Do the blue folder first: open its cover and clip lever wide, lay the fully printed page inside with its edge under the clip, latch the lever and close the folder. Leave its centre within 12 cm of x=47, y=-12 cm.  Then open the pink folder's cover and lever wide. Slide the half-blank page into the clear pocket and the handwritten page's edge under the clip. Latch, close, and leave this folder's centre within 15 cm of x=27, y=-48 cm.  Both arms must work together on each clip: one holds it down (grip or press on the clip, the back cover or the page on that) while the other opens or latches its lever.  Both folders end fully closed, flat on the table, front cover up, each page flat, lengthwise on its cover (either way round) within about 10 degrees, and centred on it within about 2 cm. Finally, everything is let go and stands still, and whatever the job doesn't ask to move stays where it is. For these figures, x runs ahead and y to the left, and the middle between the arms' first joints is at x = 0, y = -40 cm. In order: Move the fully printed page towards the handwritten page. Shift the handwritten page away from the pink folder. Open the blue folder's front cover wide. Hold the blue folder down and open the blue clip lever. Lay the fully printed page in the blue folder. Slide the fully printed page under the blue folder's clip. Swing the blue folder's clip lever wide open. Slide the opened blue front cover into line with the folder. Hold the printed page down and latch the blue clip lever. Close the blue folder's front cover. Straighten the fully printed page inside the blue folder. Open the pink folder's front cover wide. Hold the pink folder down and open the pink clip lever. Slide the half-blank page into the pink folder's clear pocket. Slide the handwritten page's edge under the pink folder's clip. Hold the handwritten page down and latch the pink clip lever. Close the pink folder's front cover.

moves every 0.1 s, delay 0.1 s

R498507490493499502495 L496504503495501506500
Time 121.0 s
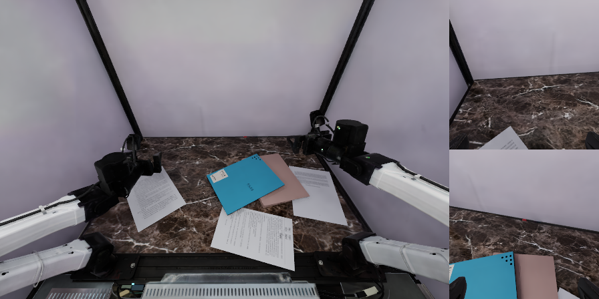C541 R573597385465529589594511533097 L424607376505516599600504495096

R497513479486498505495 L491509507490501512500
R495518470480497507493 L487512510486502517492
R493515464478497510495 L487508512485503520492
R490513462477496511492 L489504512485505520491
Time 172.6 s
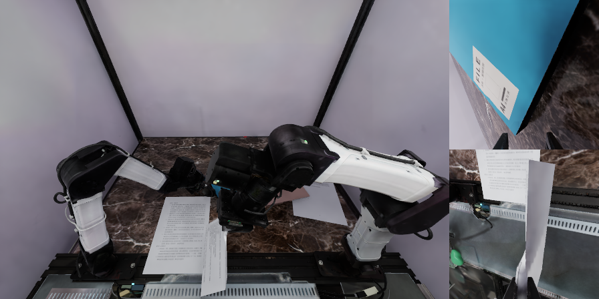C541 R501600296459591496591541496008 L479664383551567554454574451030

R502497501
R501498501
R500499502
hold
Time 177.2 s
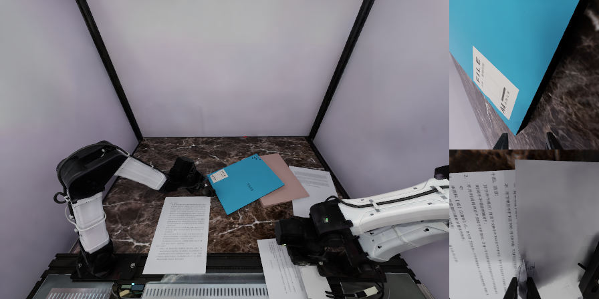C541 R561659296497600496600503497008 L479664383551567554454574451030

R507514499
R507513499
R508513499500500497493
R508511499499500496493
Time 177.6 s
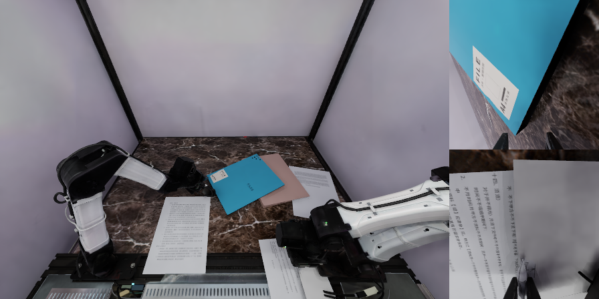C541 R561662296495600497600505497008 L479664383551567554454574451030

R509512499499500496493
R508513499499500495493
R509512498499500495493
R509510498499500495493
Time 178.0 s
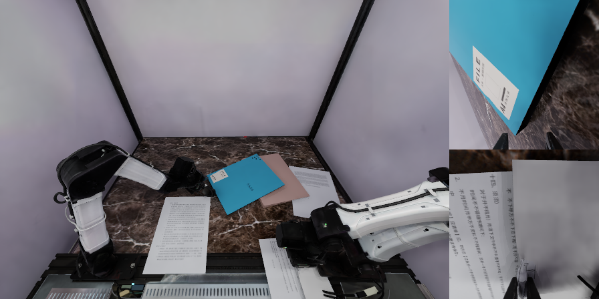C541 R561664296494600497600506497008 L479664383551567554454574451030

R509507498499500495493
R509506498499500495493
R509506498499500495493
R509506498499500495493
R509506498499500495493
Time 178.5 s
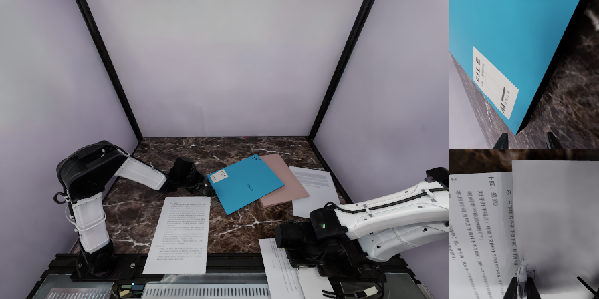C541 R561665296495600497600505497008 L479664383551567554454574451030

R509505498499500495493
R509503498499500496493
R508502498500500497493
R506501499
